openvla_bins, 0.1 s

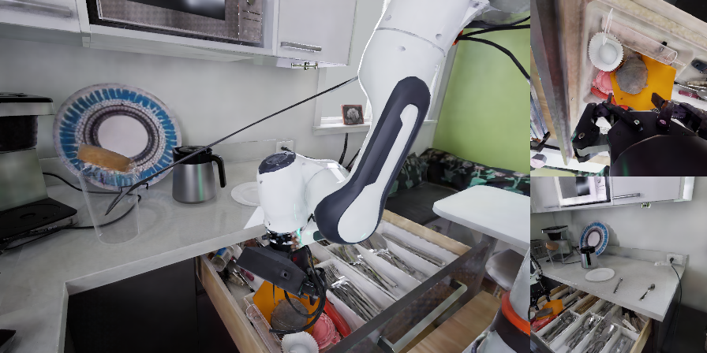R 74 275 600, 15 88 45, -78 -17 60, 87. Camera 382, 4 -94 -32

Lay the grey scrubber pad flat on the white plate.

127 130 128 129 130 128 255
